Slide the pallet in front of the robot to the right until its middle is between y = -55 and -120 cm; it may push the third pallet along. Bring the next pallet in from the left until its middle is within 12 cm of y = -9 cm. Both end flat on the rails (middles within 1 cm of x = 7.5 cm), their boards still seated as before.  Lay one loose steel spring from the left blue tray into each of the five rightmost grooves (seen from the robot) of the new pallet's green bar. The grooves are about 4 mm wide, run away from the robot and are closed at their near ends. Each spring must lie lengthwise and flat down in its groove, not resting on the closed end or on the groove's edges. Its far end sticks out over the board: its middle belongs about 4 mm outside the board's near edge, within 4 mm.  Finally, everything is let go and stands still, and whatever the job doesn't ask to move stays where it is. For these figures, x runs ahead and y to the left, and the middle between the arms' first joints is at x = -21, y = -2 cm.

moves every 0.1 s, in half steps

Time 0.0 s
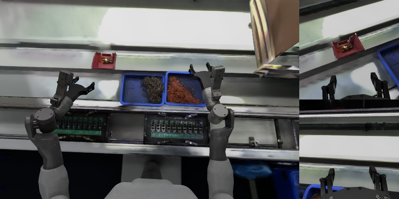C577 R559688336486527595599504513073e570682193 L425687315525557579595503468073e412677189

R478508480496490494460 L481508488497508508460
R457516462491478489460 L460516475495516514460
R448522450489474487460 L441524469492518519460
R447522448489474487460 L441526467492518521460
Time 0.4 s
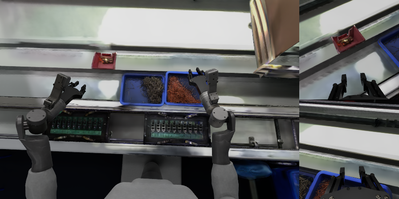C577 R551690329475534591596498527023e575681190 L418690311528562574590511457022e403671186

R456518458491480489469 L454520474493514517470
R458518459491480489486 L453522472493514517486
R450520454489474489500 L447522470494518519500
R458518459491478489500 L452520474493514517500
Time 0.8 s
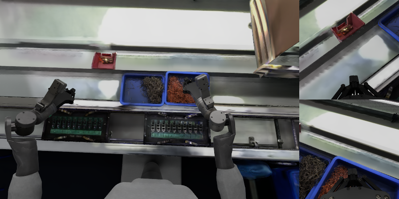C577 R542694321464542583590493542000e581679187 L409693306528568568582520446000e394662182

R460518459493480489500 L451520472491514517500
R450520452491476487500 L449522468491518517500
R456518458491478489500 L452518474493514515500
R456516460491478489500 L454520474493512517500
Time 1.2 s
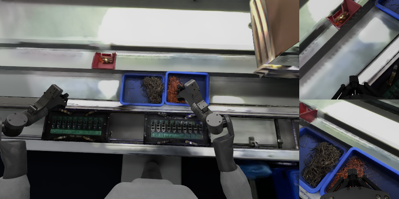C577 R533698312456550574582490556000e587677187 L400697300528574562573526436000e389655180

R454516456489476487500 L449520470494516519500
R459512461491480491500 L456518474493514515500
R459512463493480491500 L453520472493514515500
R452518456491476487500 L449520470494518519500
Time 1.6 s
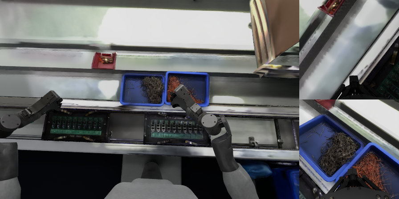C577 R524701304449559563572488569000e591675190 L391701295526579555561531427000e385650179

R457514462493478489500 L454518474493514517500
R457512462493478491500 L454518474493514515500
R452516454491476489500 L449520468491518517500e480458496
R459512461493478489500 L454518474493514517500e480458496
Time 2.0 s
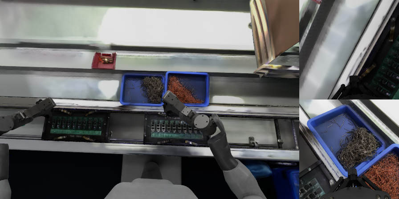C577 R515705295445566551559488580000e595673195 L382704290523584549548534419000e382644178

R459512463493478489500 L454518474493514517500
R454516458491476487500 L449522468494518519500
R459514461491480491500 L454518474493514515500
R459514463491480491500 L455518472493514515500
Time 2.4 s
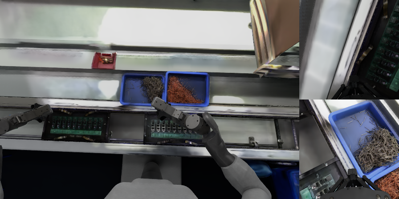C577 R506708287443573538545489589000e596671202 L374708284518588543535535413000e380639177

R454520458491476487500 L449518470494518519500e488468501
R459514463493478489500 L456516474493514515500e488466501
R459512463493478489500 L453516472493514515500
R454518458491476487500 L449520468494518519500
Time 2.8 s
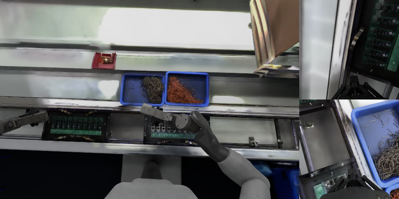C577 R498711278445580524529492595000e594669211 L364711279512592537519535408000e379634178

R457514464491480491500 L456518474493514515500
R463512467493482491500 L462514479495512512500
R467512469493482491500 L462512481495512514500
R467510471493484493500 L466512481495510512500
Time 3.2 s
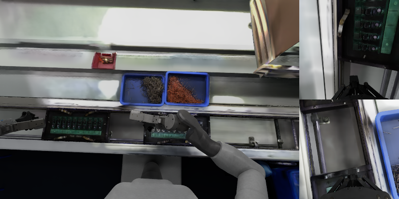C577 R490714270448584512516496599000e591668219 L357714274506594533507532406000e378632177

R474510480496488494500 L473508486497508508500
R483506487498492496500 L483506489498506504500
R487506489498492496500 L485504491498504504500
R489506489498494496500 L485504493499504506500e496486502
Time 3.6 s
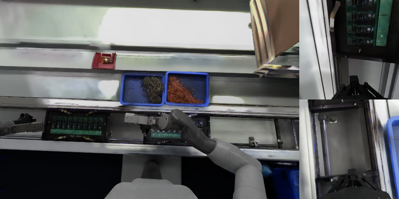C577 R487715267450586506509498600000e588667223 L353715272504595531502531405000e378631178

R489506489498494496500 L485504493499504506500e496486502
R489504489498494496500 L487504493498504504500
R489504491500494496500 L487504493498504504500
R489504493500496496500 L488504495
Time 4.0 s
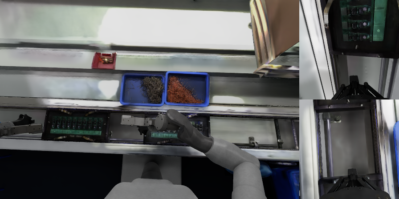C577 R485716265451587504506499600000e587667225 L351716271502595530498530405000e377630178

R491504491498496498500 L490504495498504504500
R494502495 L492502497
hold
hold
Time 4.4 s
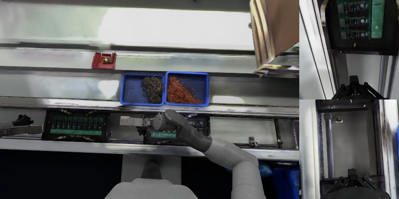C577 R484716264452588502504500600000e586667226 L350716270501596529496529405000e377629178

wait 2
R500528500 L500524500
R500556500 L500548500
R504574496 L500562496
R503574494 L500562496
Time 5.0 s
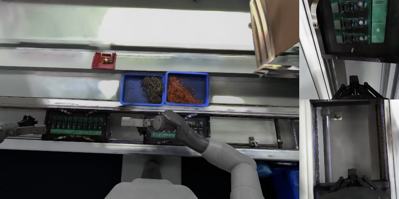C577 R483726265451587503504499600000e585669223 L350726270501595530496530405000e376628181

R512552495 L506552496
R522532494 L510540497
R528514500 L518522500
R532508499 L522510500
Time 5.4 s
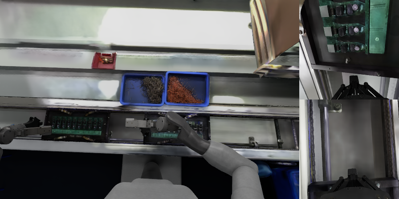C577 R487732264452588502504500600000e587669220 L352733270500596529496529404000e376628184

R530502499 L528504502
R532502497 L528502498
R554504497 L532500499
R574506496 L538500499
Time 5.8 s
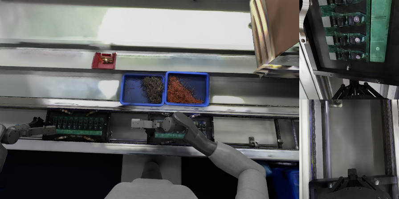C577 R494731264451587502503499600000e593668218 L357733270500596529496529404000e376629182

R562508499 L534500499
R562508499 L544500498498500498500
R568502496 L558500497
R578506497 L570500498498502496500
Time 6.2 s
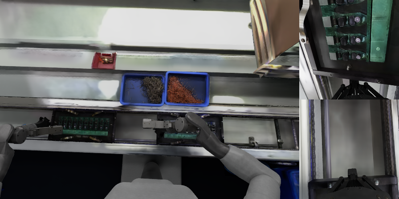C577 R507732264451587502503499600000e602663213 L365733270499596528497528404000e377630181

R578506497 L570502496496502496500
R580506495 L570500498
R580506497 L572500498496502498500
R580506497 L570500498
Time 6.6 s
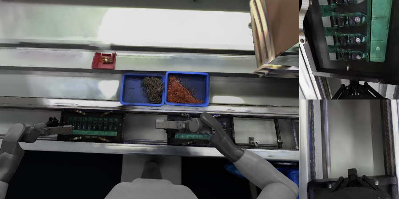C577 R521732263451587502503499600000e610657207 L377733269499597526497526403000e377630181

R580504495 L572500498496502498500
R580506495 L572500498
R580506495 L572498498
R582506497 L572498498496502498500
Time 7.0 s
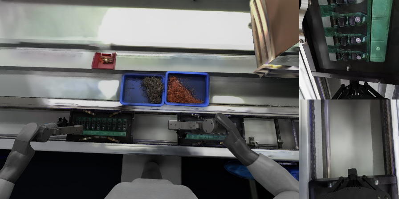C577 R534731262450587502503499600000e617651202 L390733268499597524498524403000e376630183

R582508497 L570500498496504496500
R582508497 L570498500498504498500e502512518
R584508495 L572498498496502498500
R584508497 L574498498
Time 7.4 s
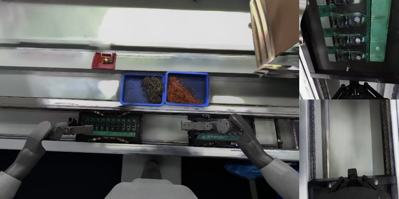C577 R549731262450587502503499600000e622644198 L402733268499598521496521402000e376632187

R584508497 L572498500
R584508495 L574498498498500498500
R582508495 L574498498496500496500
R584508495 L574498502
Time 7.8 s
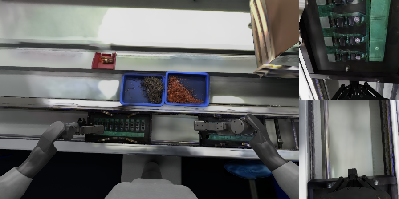C577 R563732262450587502503499600000e625637195 L414733267499598519497519402000e378639190

R584506495 L574498502498502496500
R584506497 L574496500
R584506495 L574496500498502496500
R584504495 L574498498
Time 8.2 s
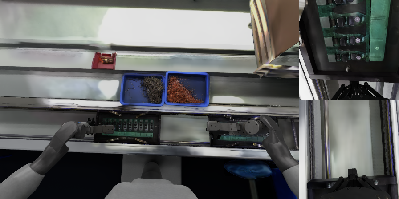C577 R577732261450587502503499600000e627632194 L426733267499599517497517401000e382647193

R582506495 L576498498496502496500e515526539
R582506495 L576496498e514522547
R584504495 L572494502
R582504495 L572496500498502496500
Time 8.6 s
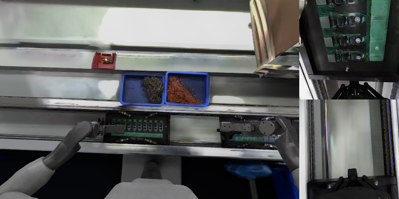C577 R591732261450587502503499600000e628630193 L438733266499599515497515401000e385652201

R574504496 L578498497496502496500
R568504496 L580498499e525520560
R556504497 L568498498498502498500e517506559
R544504498 L544496502
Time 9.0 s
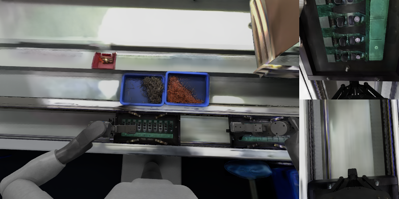C577 R602732260451587502503500600000e628629193 L451733266499599513497513401000e390656209

R520492500 L534496501
R508484501 L534498499
R496460502500500498540 L518488498e496484526
R488442503500500498540 L502478500e484468525
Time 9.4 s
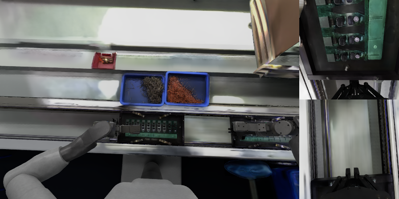C577 R603728260452587502504500600008e628627193 L455733265500599512497512401000e391657213

R489430507500500498540 L491466509
R488434505500498500540 L495466510
R492444505500498500532 L499470508
R494456504500500498519 L499474508e488470521
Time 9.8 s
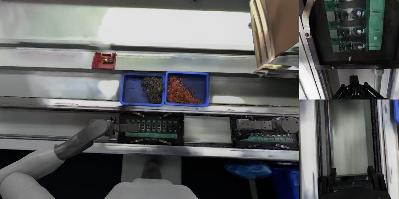C577 R601715261452588502504500600068e630617191 L454727266500599512496512401000e388651216

R496470504500500498506 L499482506e488468523
R492458505 L495466514
R491440507 L497450514
R495456508 L499464514
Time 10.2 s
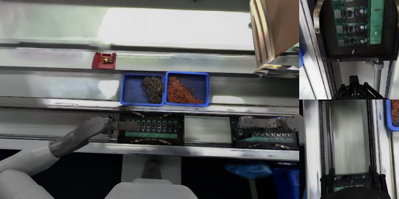C577 R599706262452588502504500600071e630612190 L453720268500599512496512401000e387646220

R500486504 L501486508e497486508
Le497490506
hold
hold
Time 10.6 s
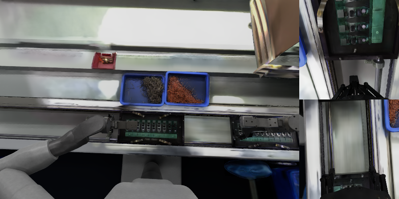C577 R599705263452588502504500600071e630611190 L453719269500599512496512401000e386644221

hold
hold
L504498506498512500514
L507496513498524500510
L510496519498532502508
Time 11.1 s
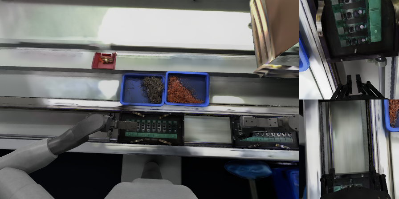C577 R599705263452588502504500600071e630611190 L454719270501599511484511402010e386643223

L512496521498536502500e503472534
L514496525498538502500e503468538
L507494532500538504500
L510496529500538504500
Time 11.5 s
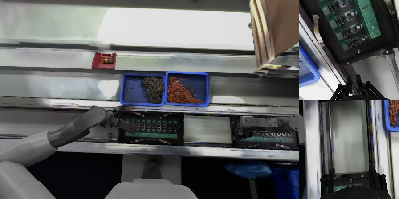C577 R599705263452588502504500600071e630611190 L456718274503600510461510409010e387639228

L512498527500538502500
L512500523498538502500e509472531
L510500519498536504500e509466533
L506496524500538504500
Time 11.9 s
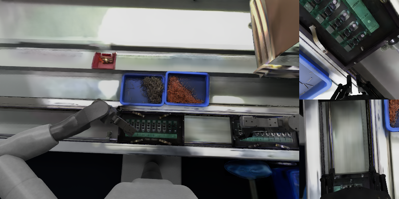C577 R599705263452588502504500600071e630611190 L459718278503600508437508423010e389635233

L510498523500538502500
L510500521498536502500
L510500519498538504500e515472531
L510500521498538504500e515464533
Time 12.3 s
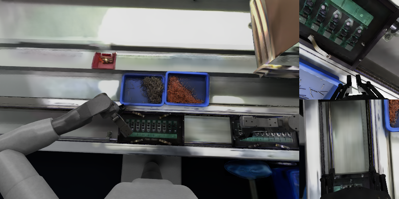C577 R599705263452588502504500600071e630611190 L461718282504600505416506446010e392632238

L508498525500538504500
L510498525500536502500
L512500523500536502500
L512500525498538502500e521472530
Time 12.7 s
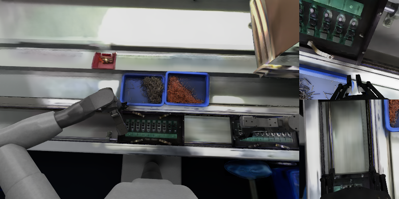C577 R599705263452588502504500600071e630611190 L464718287503600504404504471010e395629243

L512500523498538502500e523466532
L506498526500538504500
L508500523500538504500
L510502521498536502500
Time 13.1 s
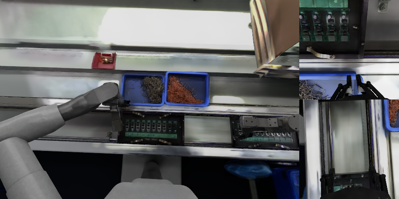C577 R599705263452588502504500600071e630611190 L466718291502600502400502499010e399625249

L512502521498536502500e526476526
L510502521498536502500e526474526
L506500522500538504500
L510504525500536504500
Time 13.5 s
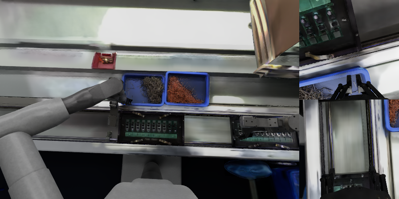C577 R599705263452588502504500600071e630611190 L467718294501600501403501523010e403622252

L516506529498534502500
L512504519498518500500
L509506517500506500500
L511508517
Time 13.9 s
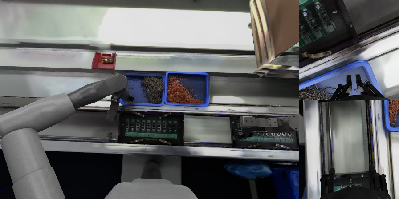C577 R599705263452588502504500600071e630611190 L470719299500600501407500538010e408622256

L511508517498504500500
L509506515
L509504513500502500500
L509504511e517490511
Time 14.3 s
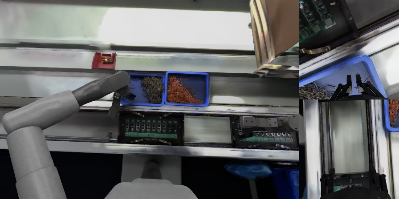C577 R599705263452588502504500600071e630611190 L471720302500600500408500540010e411623257

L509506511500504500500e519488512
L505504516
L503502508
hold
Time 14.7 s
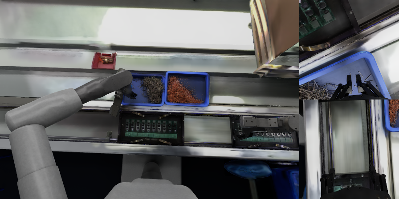C577 R599705263452588502504500600071e630611190 L473721304500600500409500541010e414622259

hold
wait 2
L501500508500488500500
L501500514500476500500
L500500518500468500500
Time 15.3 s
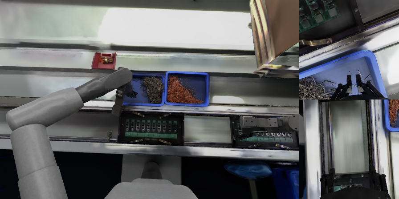C577 R599705263452588502504500600071e630611190 L473721305501600500405501530010e415622259

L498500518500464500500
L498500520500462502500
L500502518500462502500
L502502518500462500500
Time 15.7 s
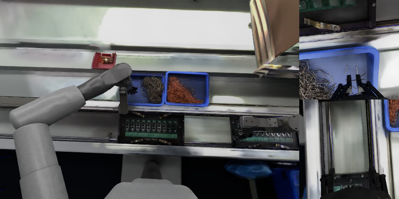C577 R599705263452588502504500600071e630611190 L473721309500600500400500503010e417622260

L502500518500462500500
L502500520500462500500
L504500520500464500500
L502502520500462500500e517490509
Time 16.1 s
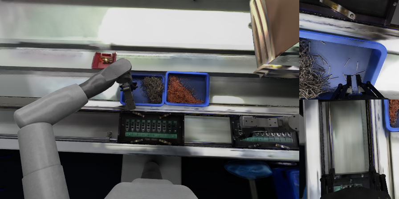C577 R599705263452588502504500600071e630611190 L473721313500600500403500475010e419623261

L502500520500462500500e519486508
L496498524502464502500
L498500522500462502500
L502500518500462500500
